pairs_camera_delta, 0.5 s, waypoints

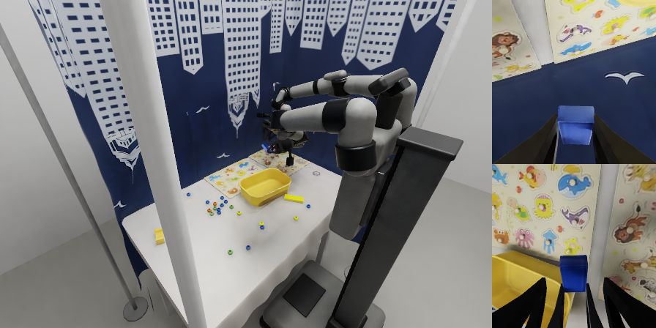R 112 -138 1274, -35 84 40, 64 -10 76, 50. L 130 -70 1269, -72 28 63, -63 11 -77, 29. Camera 772, 0 -84 -55

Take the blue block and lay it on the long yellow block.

R: position x=+2 y=+0 z=+1 rotation rx=-0.2 ry=+0.4 rz=-0.1 grip=+1 | L: position x=-1 y=-4 z=+1 rotation rx=+0.5 ry=+0.4 rz=+0.7 grip=-10
